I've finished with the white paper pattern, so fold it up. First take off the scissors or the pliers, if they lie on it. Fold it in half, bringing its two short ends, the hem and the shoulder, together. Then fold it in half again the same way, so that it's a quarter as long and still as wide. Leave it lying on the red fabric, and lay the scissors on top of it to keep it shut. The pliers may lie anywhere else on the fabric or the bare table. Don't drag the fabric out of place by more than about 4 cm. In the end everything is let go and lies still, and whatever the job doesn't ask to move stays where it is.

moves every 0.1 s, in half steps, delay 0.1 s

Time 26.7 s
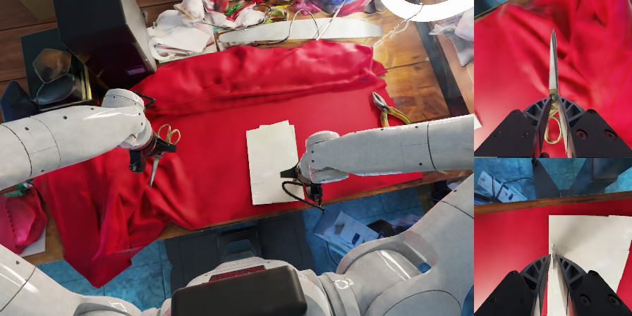C577 R549710285500600499401500487009e603588277 L444693298500600499401500515017e414570252

L500496504
L502498504
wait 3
R500498500502500500516
R500498500502500500516
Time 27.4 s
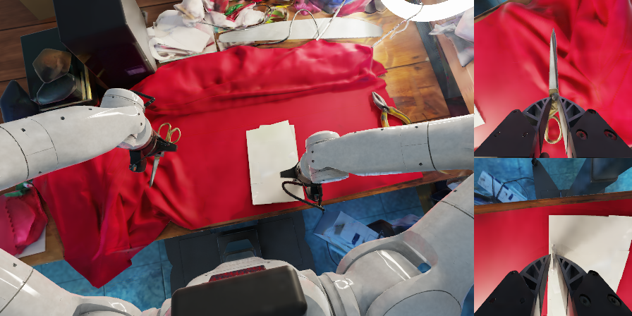C577 R549710286500600500401500487011e603588277 L444693298500600500401500515017e414569252

R500500498500500502513
hold
hold
hold
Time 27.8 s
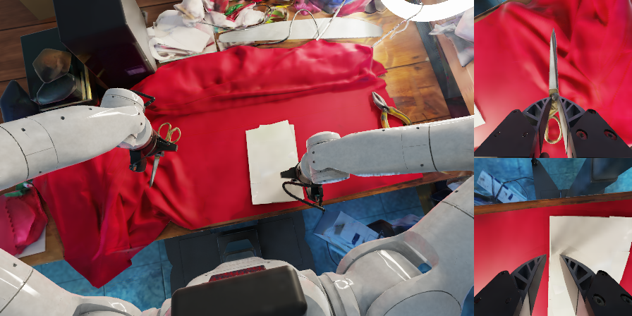C577 R549710285500600499401500487024e603587277 L445693298500600500401500515017e414569252

hold
R500472500 L530498499
R500446500 L560496500500496500490
R529430515502506500500 L601494498498494502490
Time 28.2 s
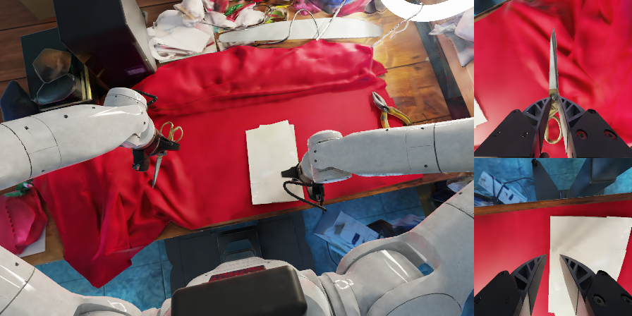C577 R549705285500600499401499487024e607585272 L450692299501600501401500513017e418569254

R562428526502514500500 L623494496498492502490
R585442538502520500500e560480395 L637494497500494500490e572506545
R594456541500522502500e537470411 L633496497500494502490e570516543
R606460546500524500500 L635504495498494500490
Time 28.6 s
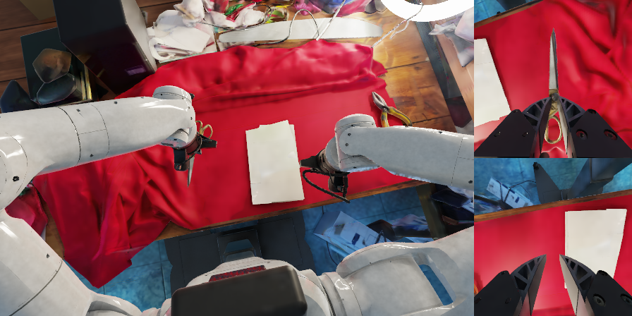C577 R565693292499600499400499497024e616580256 L476690299500600501400500505017e432569262

R608460549502526500500 L635512495498494500490
R612460549502524498500 L633522497498492502490
R614458547500524498500 L635526495498494502490
R612458547500524498500 L635528495500494500490e589560531
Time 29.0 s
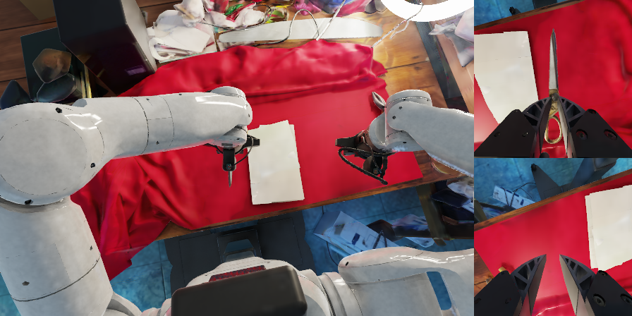C577 R585685300498600499401498514024e616572246 L503693300500600500400500498017e450576270

R614458549502524496500 L635530495500492500490e588568525
R598464544502520498500 L613542491496494500490
R585468538502518498500 L594554489498496500490
R560478526500514498500 L557550491
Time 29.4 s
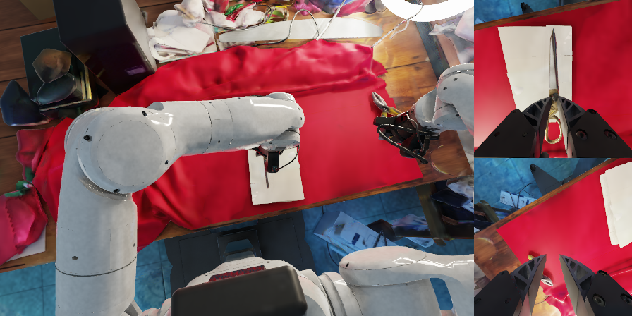C577 R605678309499600500404499527024e616569243 L526700300500600501400500493017e465586273

R542484518500508500500 L535540491
R521492508 L512522497
R510498505 L502510496
L496504498
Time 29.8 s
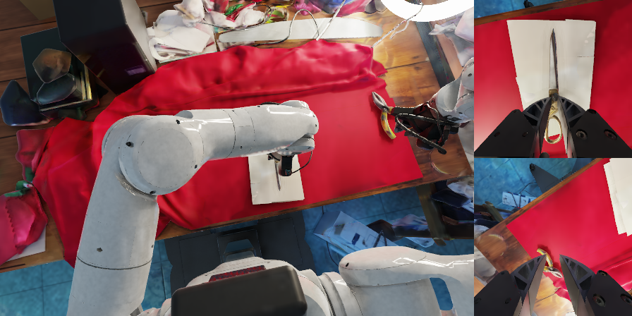C577 R610676311499600500405499531024e615569243 L531705299500600500400500493017e471592274

Re494492503 L496502500
Re494492503
hold
hold
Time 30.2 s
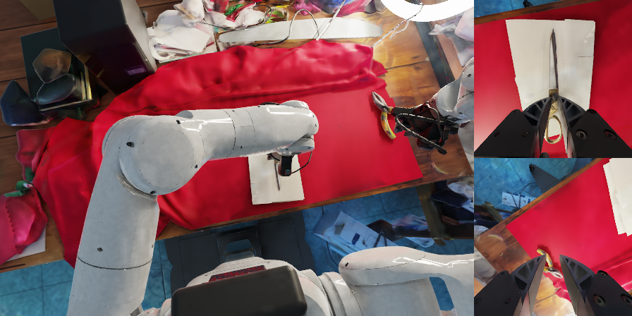C577 R610676311499600500405499531024e615568243 L531705299500600500400500493017e471592274

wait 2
L500502500
L500506500
L500506500
L500506500
L502506500
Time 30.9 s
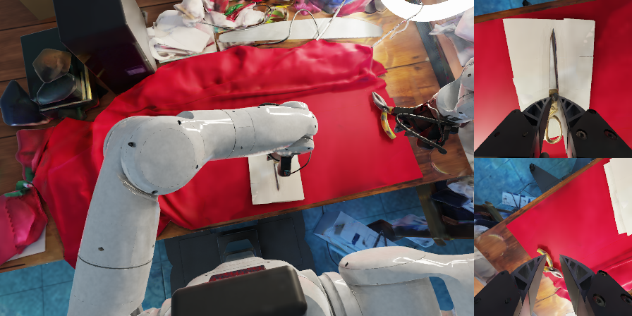C577 R610676311499600500405499531024e615568243 L530706299499600500400499493017e471593274

L502506500
L502506500
L502506500
L502506500
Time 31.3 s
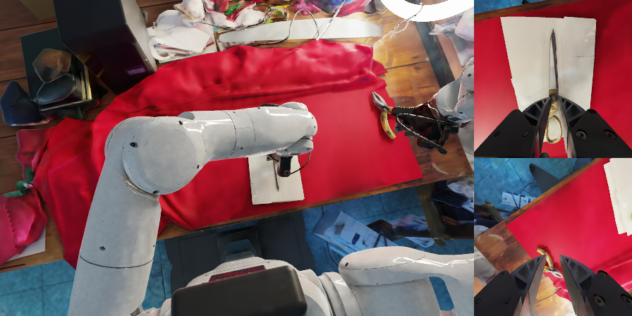C577 R610676311499600500405499531024e615568243 L530707299499600500400499493017e472594274

L502506500
L502506502
L502506502
L502506500
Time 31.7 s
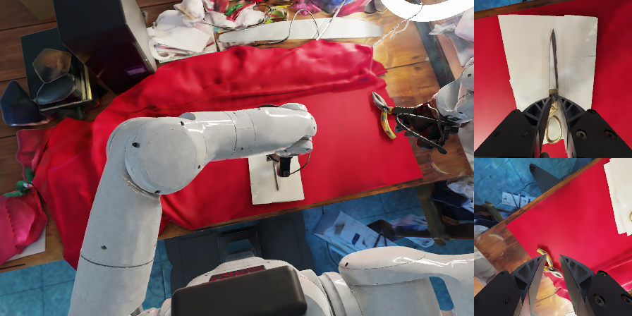C577 R610676311499600500405499531024e615568243 L530708299499600500400499493017e472594274

L502506500
L502506500
L502508500
L502508500
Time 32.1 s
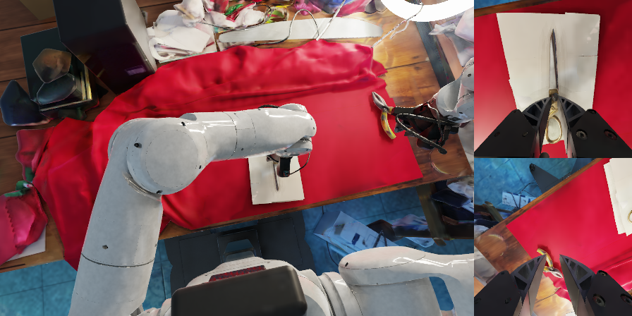C577 R610676311499600500405499531024e615568243 L530709299499600500400499493017e472595274

L502508500
L500506500
L500506500
L500506500
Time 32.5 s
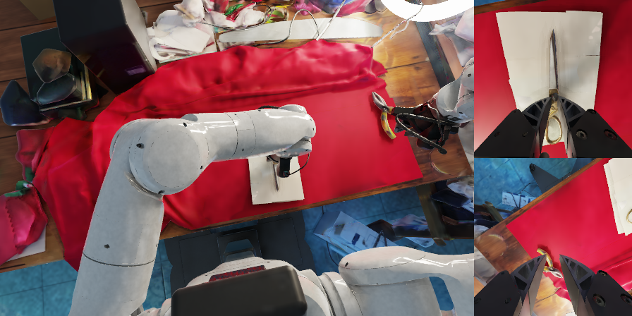C577 R610676311499600500405499531024e615568243 L531710299499600500400499493017e472596274

L500508500
L500508500
L500508500
L500506500
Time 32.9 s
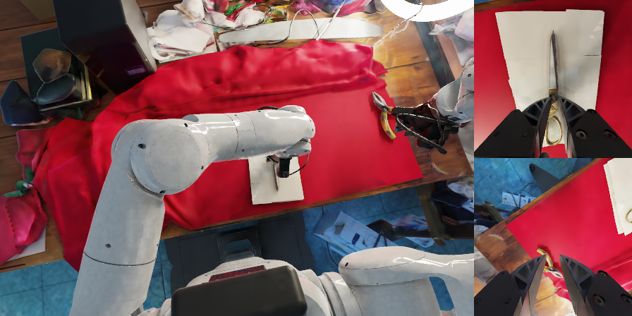C577 R610676311499600500405499531024e615568243 L531711299499600500400500493017e473597274

L500506500
L500506500
L500508500
L500508500
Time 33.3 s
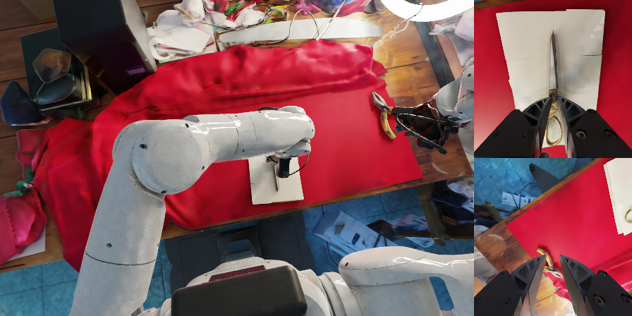C577 R610676311499600500405499531024e615568243 L531712299500600500400500493017e473597274

L500508500
L500508500
L500508500
L500500500
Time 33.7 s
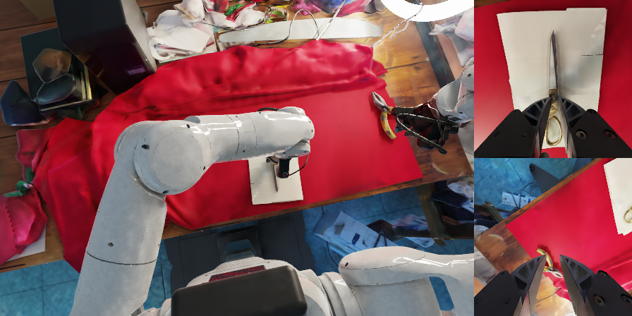C577 R610676311499600500405499531024e615568243 L531713299499600500400499493017e473598274

L500500500
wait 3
L500500500500500500522
L500500500500500500522
L500500500500500500518
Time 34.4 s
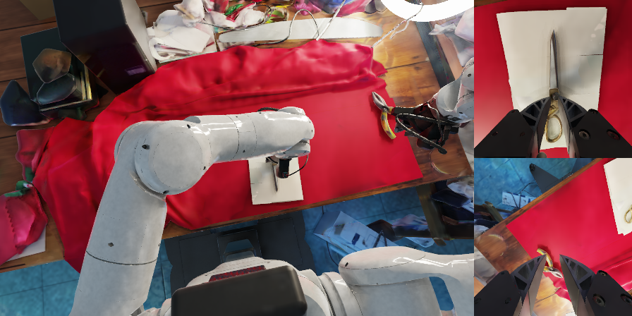C577 R610676311499600500405499531024e615568243 L531713299499600500400499493035e473598274

hold
hold
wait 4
L500486500
L500470500
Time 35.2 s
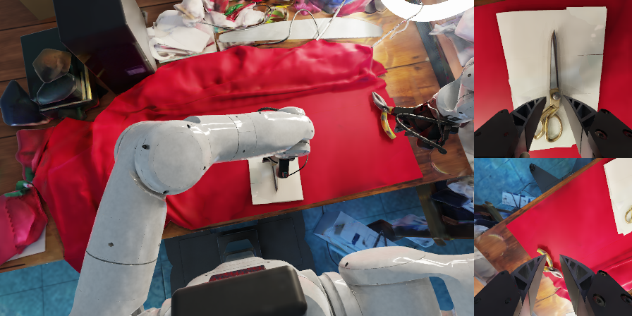C577 R610676311499600500405499531024e615568243 L531712299499600500400499494038e473596274

L496440502
L490420503
L452420497
L413430489
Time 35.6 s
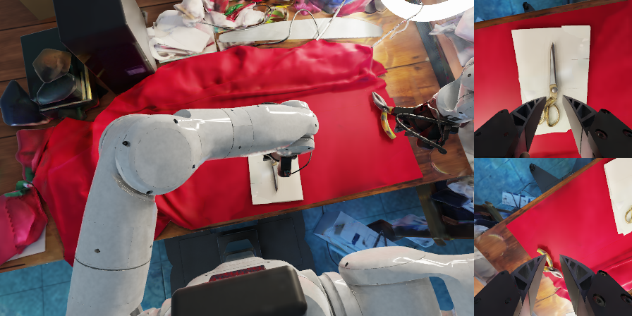C577 R610676311499600500405499531024e615568243 L527700297499600500400499494038e466587273

L387442485
L383450485
L379458482e384454473
L379458482e383462465
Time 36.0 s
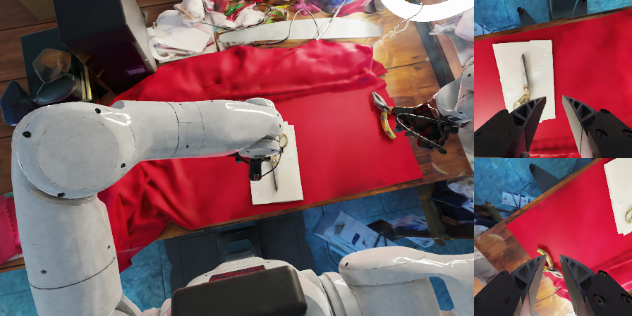C577 R610676311499600500405499531024e615568243 L505690293499600500400499494038e447575269

L382458478
L380458478
L395464484
L411468485
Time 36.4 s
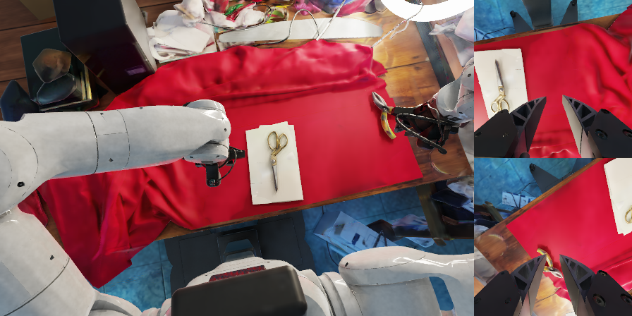C577 R610676311499600500405499531024e615568243 L482683288499600500400499494038e428568260

L437476490
L454482494e451500467
L478490498e471506483
L494496499
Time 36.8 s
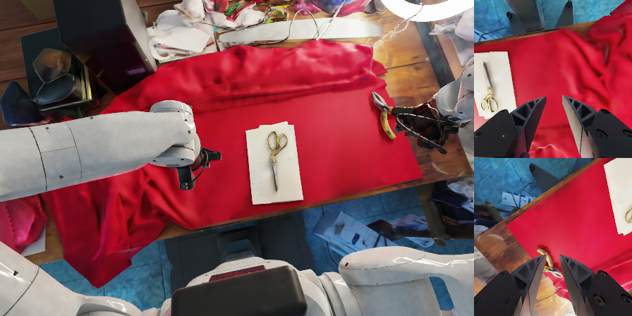C577 R610676311499600500405499531024e615568243 L472679287499600500400499493038e418566253

hold
hold
hold
hold
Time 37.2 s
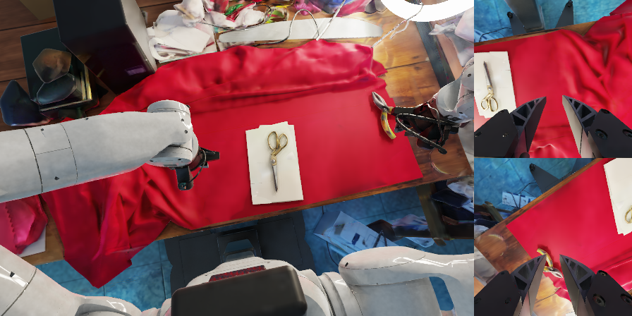C577 R610676311499600500405499531024e615568243 L472679287499600500400499493038e417567253

hold
hold
hold
hold
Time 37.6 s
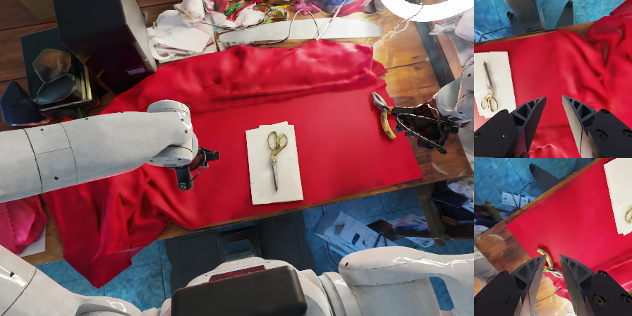C577 R610676311499600500405499531024e615568243 L472679287499600500400499493038e417567253

hold
hold
hold
hold
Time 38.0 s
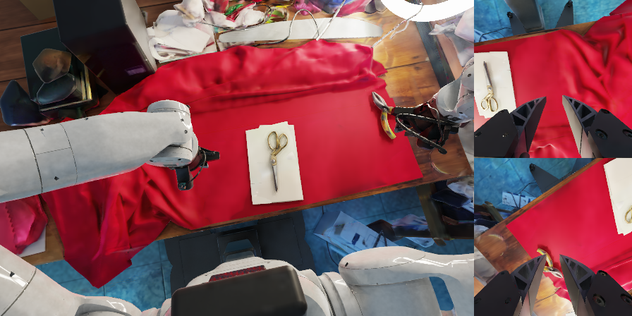C577 R610676311499600500405499531024e615568243 L472679287499600500400499493038e417567253

done
